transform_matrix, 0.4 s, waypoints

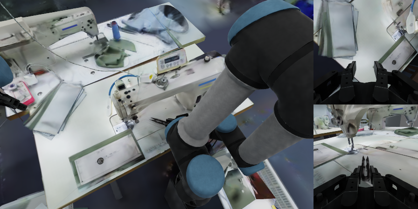R 283 -249 34, 70 67 -25, 67 -74 -7, 18. L 482 255 291, 2 -30 -95, -69 -70 20, 38. Camera -28 -13 810, 47 -25 -85, -47 -88 0
right matrix: 0.232 0.674 0.701 0.283 0.119 -0.735 0.667 -0.249 0.965 -0.071 -0.251 0.034; gripper: 0.018
left matrix: 0.726 -0.687 0.022 0.482 -0.651 -0.697 -0.301 0.255 0.223 0.204 -0.953 0.291; gripper: 0.038

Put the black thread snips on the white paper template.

right matrix: 0.091 0.958 0.273 0.277 0.251 -0.287 0.924 -0.092 0.964 -0.016 -0.266 0.037; gripper: 0.000
left matrix: 0.726 -0.688 0.022 0.482 -0.651 -0.697 -0.301 0.255 0.223 0.204 -0.953 0.290
